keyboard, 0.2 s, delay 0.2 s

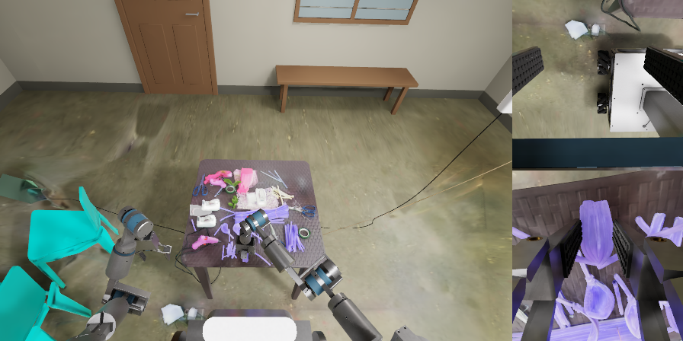R -22 1263 549, -1 99 12, -99 -2 12, 30. L -393 1109 463, 2 100 0, 100 -2 1, 93. Camera 1290, 2 75 66, 100 -2 0

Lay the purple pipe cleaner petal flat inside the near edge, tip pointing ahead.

R> f2 w1 x5
